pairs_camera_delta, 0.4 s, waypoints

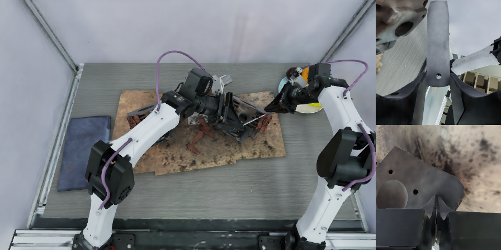R 310 -68 858, -54 1 84, 72 52 46, 0. L 156 3 702, 93 25 28, 33 -18 -93, 32. Camera 842, -1 -44 -90

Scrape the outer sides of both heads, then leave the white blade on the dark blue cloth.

R: position x=-5 y=+5 z=-1 rotation rx=+4.9 ry=+1.3 rz=-9.0 | L: position x=+1 y=-14 z=-13 rotation rx=+3.6 ry=+3.8 rz=-0.7 grip=-32
